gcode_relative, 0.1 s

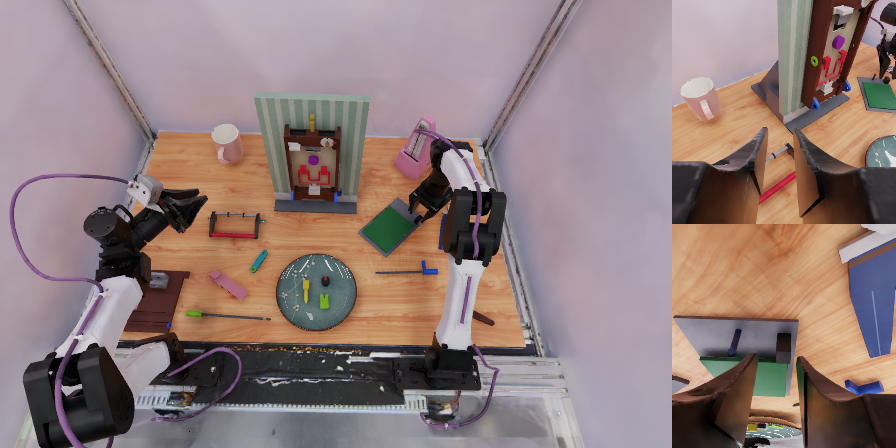R 435 -307 36, 3 0 -100, -70 -71 -2, 36. L 331 253 256, 80 -60 4, -60 -80 0, 24. Camera -120 -49 917, 50 -1 -86, 1 -100 2

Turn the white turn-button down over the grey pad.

T1 G91 G1 X0.1 Y-0.8 Z0.2 A0.0 B0.1 C-0.3 S36.9
